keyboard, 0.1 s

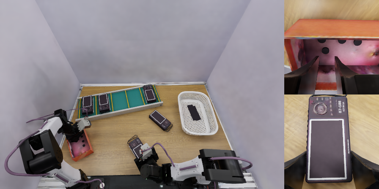R 0 852 204, -48 47 74, 83 -3 56, 76. L -435 853 314, 22 97 12, 56 -3 -83, 29. Camera 887, 0 78 62, 100 1 0

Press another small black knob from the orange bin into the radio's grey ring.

R> x15 L> a1 f4 w1 x1
